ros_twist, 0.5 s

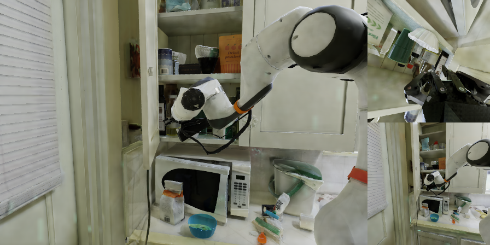R 769 -28 455, 91 -32 -26, 18 88 -44, 30. Camera -68 433 551, 85 -52 -12, -52 -86 1

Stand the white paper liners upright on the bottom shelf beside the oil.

twist: {linear: {x: -0.012, y: 0.004, z: 0.012}, angular: {x: 0.00, y: 0.00, z: 0.00}}
gripper: {position: 0.030}
